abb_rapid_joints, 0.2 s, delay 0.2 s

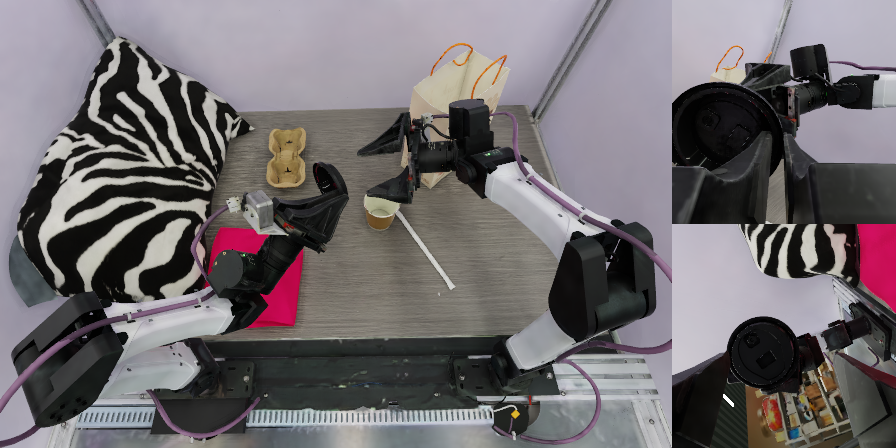R joints 16 93 70 -9 -60 77, 328 -38 286, 17 95 -26, -30 -20 -93, 87. L joints -51 70 22 77 -7 -18, 243 25 328, 65 -60 47, -76 -56 33, 10. Camera -110 15 856, 50 2 -87, -1 -100 -3
T_ROB_R: MoveAbsJ [15.8,92.6,70.5,-8.6,-59.8,77.2], vmax, fine, tool0;
T_ROB_R: g_MoveTo 87.2;
T_ROB_L: MoveAbsJ [-50.9,70.2,22.4,76.5,-7.2,-17.7], vmax, fine, tool0;
T_ROB_L: g_MoveTo 10.0;

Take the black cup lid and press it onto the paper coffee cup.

T_ROB_R: MoveAbsJ [16.5,93.8,70.3,-2.6,-62.8,81.8], vmax, fine, tool0;
T_ROB_L: MoveAbsJ [-50.8,70.3,22.4,75.8,-7.1,-17.6], vmax, fine, tool0;
T_ROB_L: g_MoveTo 3.4;
